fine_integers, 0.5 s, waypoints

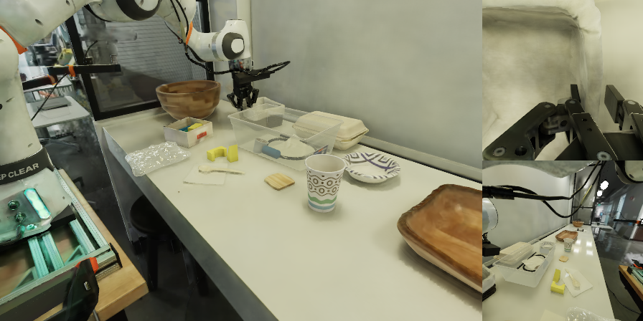R 766 148 62, 5 -3 -100, -96 27 -6, 32. Camera 18 -686 407, 58 68 -45, 74 -67 -5
76565,14756,6169,-18811,24845,-879,3208

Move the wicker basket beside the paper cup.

77205,14676,6073,-18450,24830,-1046,38
